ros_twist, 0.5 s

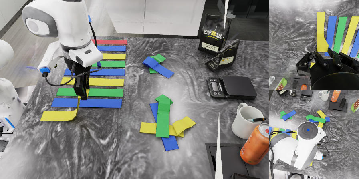R 382 -179 141, -1 -1 -100, 15 99 -1, 49. Camera 472 -766 711, 11 71 -70, 99 -14 1

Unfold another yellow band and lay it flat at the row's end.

twist: {linear: {x: 0.079, y: -0.011, z: -0.087}, angular: {x: 0.00, y: 0.00, z: 0.00}}
gripper: {position: 0.010}
